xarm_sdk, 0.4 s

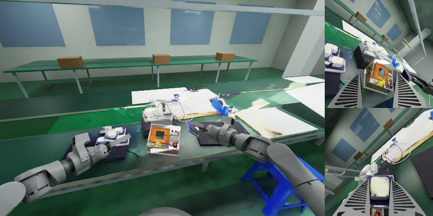R 509 -175 204, 81 48 -33, 15 -72 -68, 53. L 380 229 213, 81 -53 -24, -26 -71 66, 93. Base. Camera -117 26 685, 87 0 -50, 0 -100 1
right.set_servo_cartesian([508.7, -174.9, 204.3, -116.1, -41.2, -41.7])
right.set_gripper_position(377)
left.set_servo_cartesian([380.1, 228.9, 212.9, 110.4, -45.6, 41.9])
left.set_gripper_position(659)
base.move(0.0, 0.0, 0.0)

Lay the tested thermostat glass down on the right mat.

right.set_servo_cartesian([535.7, -204.5, 187.1, -128.3, -45.4, -37.0])
right.set_gripper_position(331)
left.set_servo_cartesian([380.1, 263.1, 192.7, 120.1, -50.5, 40.1])
base.move(0.0, -0.1, 0.0)
